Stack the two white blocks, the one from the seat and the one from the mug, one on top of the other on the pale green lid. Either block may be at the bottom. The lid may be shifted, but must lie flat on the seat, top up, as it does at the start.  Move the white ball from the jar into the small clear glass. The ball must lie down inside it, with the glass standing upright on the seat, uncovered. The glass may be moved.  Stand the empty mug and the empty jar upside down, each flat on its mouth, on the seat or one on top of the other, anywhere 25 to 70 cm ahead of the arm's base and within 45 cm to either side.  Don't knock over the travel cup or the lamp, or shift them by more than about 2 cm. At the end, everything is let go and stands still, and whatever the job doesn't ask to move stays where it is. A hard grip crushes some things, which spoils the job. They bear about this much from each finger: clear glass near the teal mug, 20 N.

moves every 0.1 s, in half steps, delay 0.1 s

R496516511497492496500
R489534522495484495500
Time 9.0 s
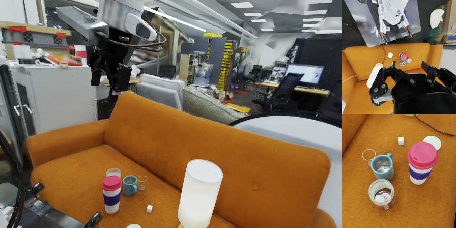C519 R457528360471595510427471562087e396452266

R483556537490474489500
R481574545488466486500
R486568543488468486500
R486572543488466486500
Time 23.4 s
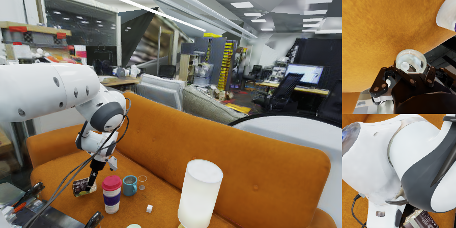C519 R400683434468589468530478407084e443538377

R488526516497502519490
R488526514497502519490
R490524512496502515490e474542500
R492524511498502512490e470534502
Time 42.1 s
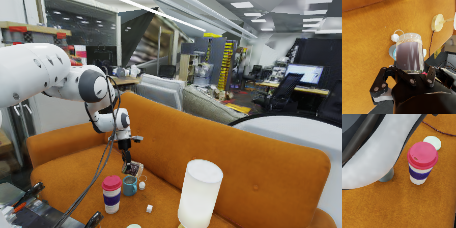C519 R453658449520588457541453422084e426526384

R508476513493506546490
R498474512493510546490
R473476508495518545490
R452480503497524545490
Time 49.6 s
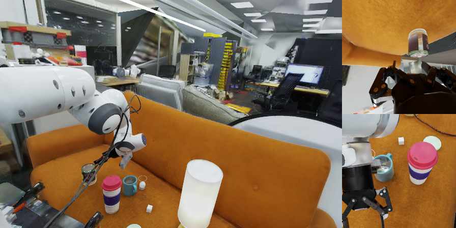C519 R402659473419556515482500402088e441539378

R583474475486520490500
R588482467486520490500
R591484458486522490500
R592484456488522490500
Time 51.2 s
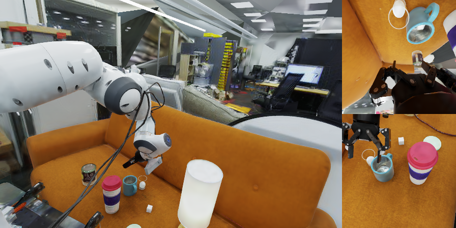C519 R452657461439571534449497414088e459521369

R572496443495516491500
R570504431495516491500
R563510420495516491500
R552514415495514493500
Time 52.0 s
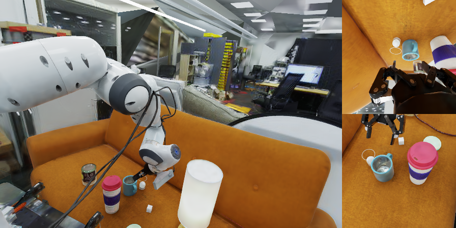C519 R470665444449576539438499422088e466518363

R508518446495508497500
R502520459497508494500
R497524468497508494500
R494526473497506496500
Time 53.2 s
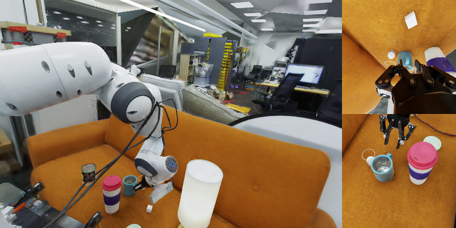C519 R470675434455580541432499427043e469522360

R499506504e512510488
R501502504e512508488
hold
hold
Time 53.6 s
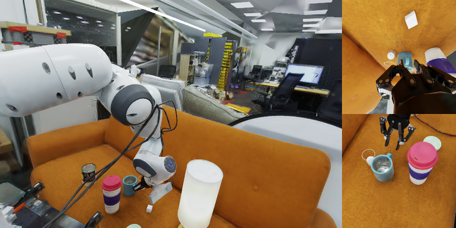C519 R470675434456580541432500426043e470523359

hold
hold
hold
hold
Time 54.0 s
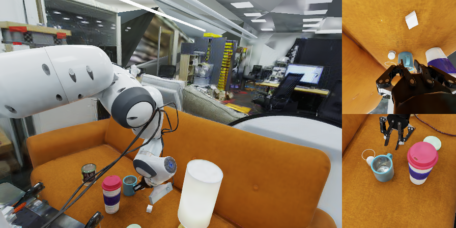C519 R470675434456580541431500427043e471523358

hold
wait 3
R496506499505502503500
R492512499507504507500
R486520502512506512500
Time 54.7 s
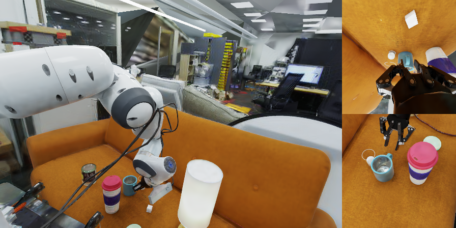C519 R470676434456579542431499428043e471525358

R485528506517508516500
R484530515518506513500e525560464
R485528520516504510500e518558471
R487524522513502508500
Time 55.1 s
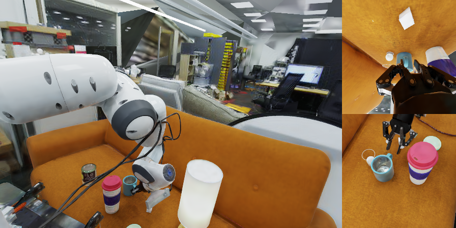C519 R467680434453575547428498431043e474529354

R493516519510500502500
R495514519508500501500
R495514519506498499500
R495514519506498499500
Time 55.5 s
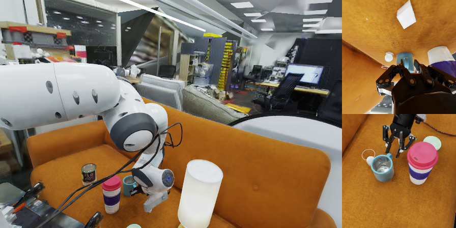C519 R465682436452572549427498432043e475534352

R494516515
R494516513
R494516513
R496512511504496497500
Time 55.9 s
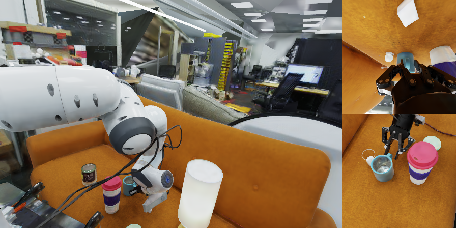C519 R464683437452572550426498432043e474536353

R498510510504496497500
R499508508504496497500
R501506506504496497500
R501506506504496497460
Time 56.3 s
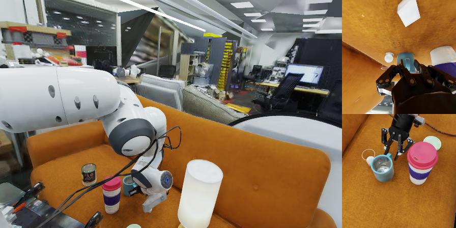C519 R464684438452572550426498432043e474537353

R499506506502496498460
R499504504502496498460
R498504502502496498468e500506500
R498502500500498500478
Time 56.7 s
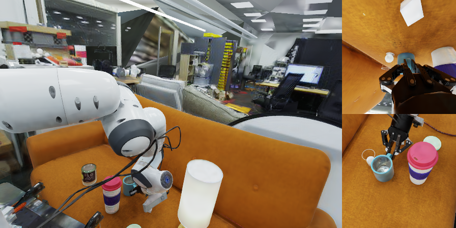C519 R464684439452572550427500431016e474537353

R500502498500498500484
R500502498500500500484
R500502498500500500484
hold
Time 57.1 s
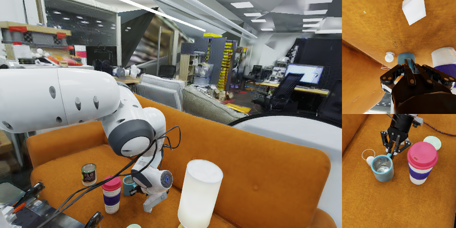C519 R464684439452572550428500431016e473537353

hold
hold
hold
hold
hold
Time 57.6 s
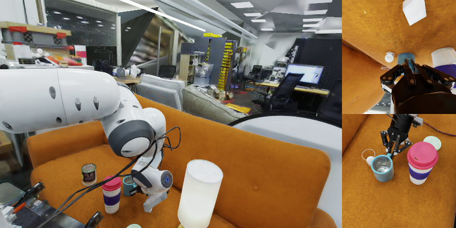C519 R464684439452572550428500430016e474538353

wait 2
R500484498
R498468498498500498490
R498432500493498495490
R496394501491494491490
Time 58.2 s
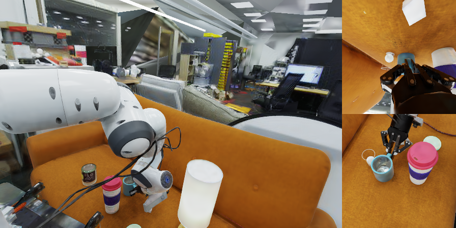C519 R464684439453572550428501431016e474535353

R493364505484490486490
R489344506479486481490
R481360505474482474490e444324555
R475384498469480466490e417338569
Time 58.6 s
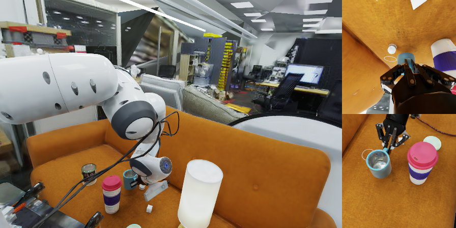C519 R464669442456578544431502428016e471523358

R473418492466478461490
R472442490463478457490
R477454493465478455490
R482456501467478454490
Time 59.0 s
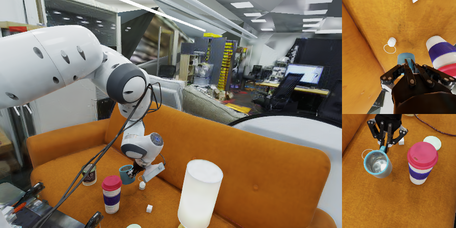C519 R459664443468591526441502419016e457510369

R487454506469480454490
R491452509469482454490
R492454511471482454490
R490456512471484456490
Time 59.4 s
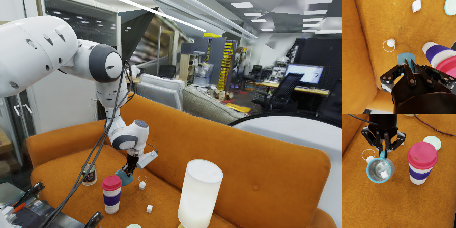C519 R455663445488599509452502412016e434506380

R488466514475486455490
R489478518477488453490
R489494520478490451490
R489508522480490448490
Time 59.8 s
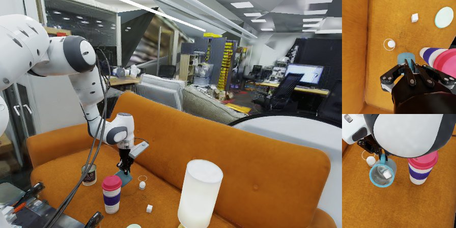C519 R451661445511599495461500408016e411508384

R490516526482490448490
R490518530484490448490
R493518533484490448490
R493516535486490447490
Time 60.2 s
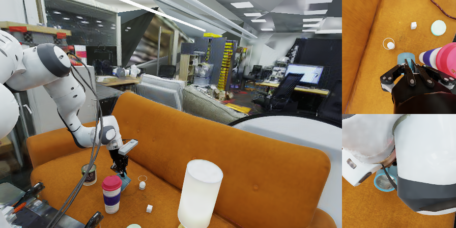C519 R447667445536593487468498405016e391520383

R495514537488492449490
R497510537491494455490e456590478
R501504534495496464490e482568485
R505498534498498472490
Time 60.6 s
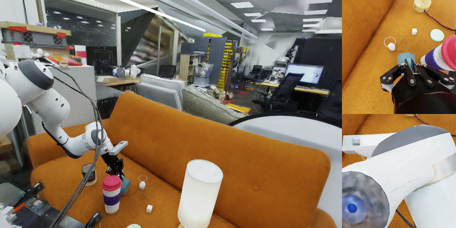C519 R444671447556581484475498403016e381533380

R508498527499502480490
R509500523499502482490
R507504519500504486490
R504506516502504488490e518524501
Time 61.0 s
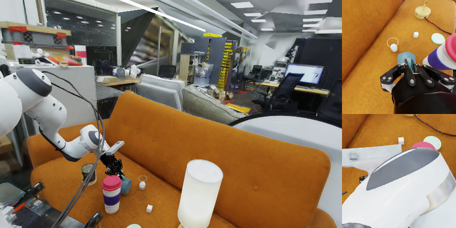C519 R445673449563575483477498403016e380539379

R502506514503504491490e521514505
R502508512504506497490
R500510510504508501490
R497510509505508503490
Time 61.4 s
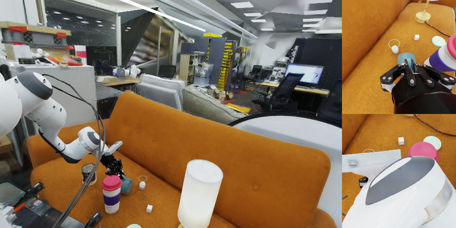C519 R446673449568572484478498402016e380541378

R497510507505508503490
R495510507505508505490
R495510507505508505490
R495510507505508505490
R495510507505508505490
R495510507505508505490
R496506503503504504490
R498502500500502500490
R498502500500502500528
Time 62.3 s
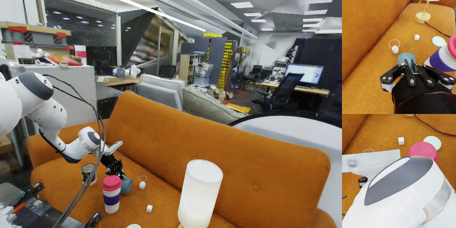C519 R446673449568571484479498402016e381541378

R498502498502504502528
R496502499502504502528
R497498505502504502520
R494490511505504503511
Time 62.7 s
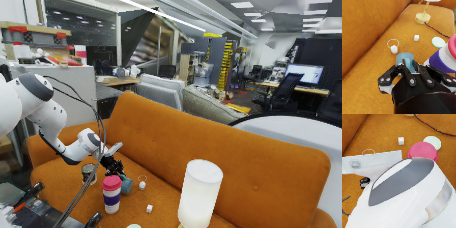C519 R446675447569571483479496402041e381542378

R492486515505504503500
R494486515505504503500
R498486510504504501500
R499488504
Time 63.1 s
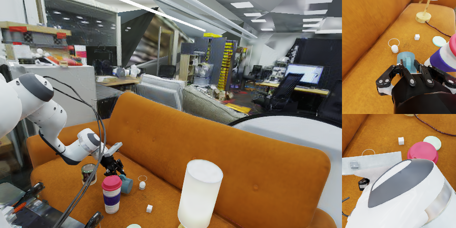C519 R446674449568571484479498402044e381542378

R500492500e507488505
R499496496e507490505
R499500492
R499502490
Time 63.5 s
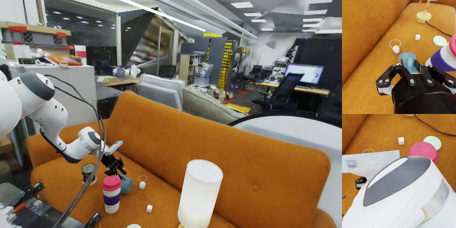C519 R446673450568572484478500402044e382541379

R499496492500502510500
R497490494502500516500
R500484498504500530500
R499480496506500540500
